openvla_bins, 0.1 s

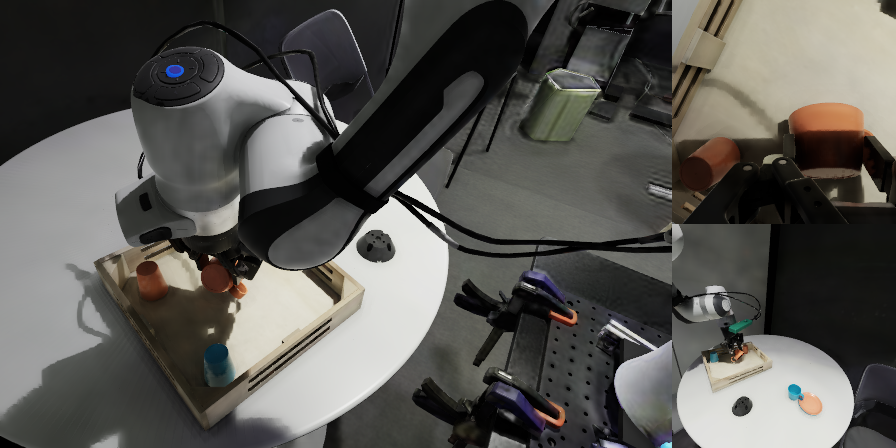R -170 67 600, -14 53 83, 93 35 -7, 49. Camera 542, 10 -73 -68

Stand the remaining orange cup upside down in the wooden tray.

125 130 126 114 126 132 29
